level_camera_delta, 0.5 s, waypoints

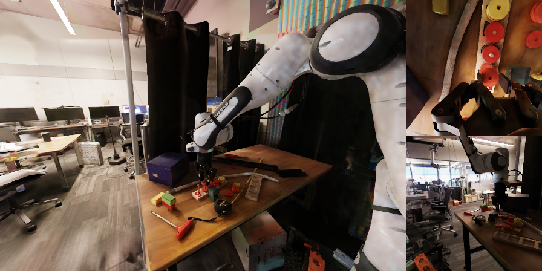R -3 393 611, 0 100 0, 67 0 -74, 36. Camera 457, -1 24 97, 100 3 0

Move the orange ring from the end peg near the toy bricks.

R499503500500499499464
